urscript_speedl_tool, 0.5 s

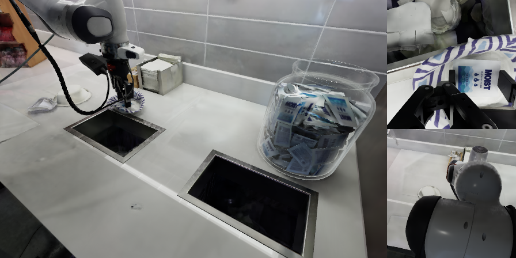R -256 360 638, -4 100 -4, -66 0 75, 57. Camera 395, 1 60 80, 100 -2 0

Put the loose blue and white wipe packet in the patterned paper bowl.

speedl(in_tool([0.000, 0.000, 0.028, -0.01, 0.00, 0.00]), a=5)
rq_move(205)
